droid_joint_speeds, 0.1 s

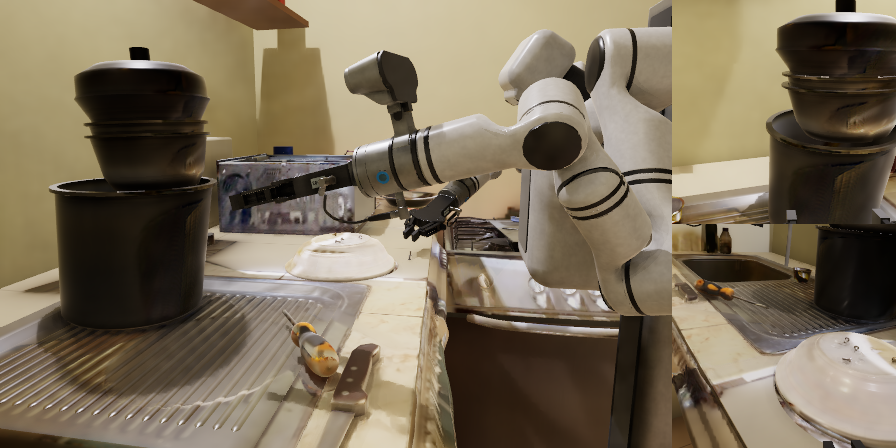R joints -25 86 -92 -118 -71 -53 101, 274 -143 46, 52 74 -42, 84 -52 12, 16. L joints -1 -108 43 121 107 75 -152, 430 327 182, 94 -25 -25, -25 -97 1, 62. Camera 213 907 262, 20 -96 -18, -98 -20 -1

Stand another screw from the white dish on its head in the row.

[0.80, -0.80, 0.07, -0.30, -0.35, -0.04, 1.15, 0.75, 0.00, 0.00, 0.00, 0.00, 0.00, 0.00, 0.00, 0.00]
